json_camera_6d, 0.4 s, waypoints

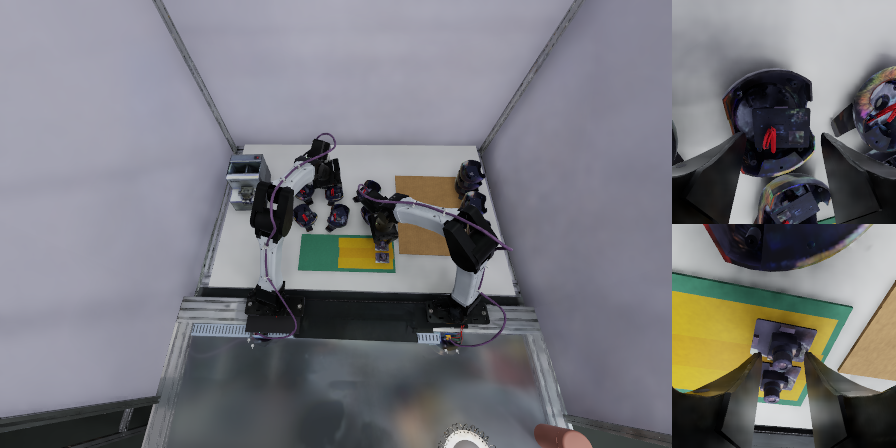R 173 64 1015, 2 32 95, 98 -17 4, 36. L -13 -161 1103, 32 -4 95, 94 -15 -32, 61. Camera 966, -3 -47 -88
{"right": {"position": [0.173, 0.064, 1.015], "rotation": [-0.177, -0.931, 0.321, 0.984, -0.173, 0.042], "gripper": 0.036}, "left": {"position": [-0.013, -0.161, 1.103], "rotation": [-0.151, -0.989, 0.009, 0.937, -0.146, -0.318], "gripper": 0.061}}

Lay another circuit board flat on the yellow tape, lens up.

{"right": {"position": [0.171, 0.062, 1.014], "rotation": [-0.175, -0.937, 0.303, 0.985, -0.168, 0.049], "gripper": 0.036}, "left": {"position": [-0.008, -0.150, 1.122], "rotation": [-0.146, -0.989, 0.031, 0.940, -0.149, -0.308], "gripper": 0.061}}
